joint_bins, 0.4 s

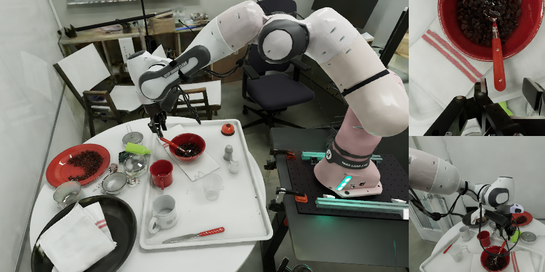R joints -20 53 9 -74 -7 116 -1, 683 -164 130, -15 5 -99, 14 99 2, 45. Camera 444 570 778, 6 -74 -67, -100 -8 0

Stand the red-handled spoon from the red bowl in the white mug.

128 128 128 128 128 128 129 139
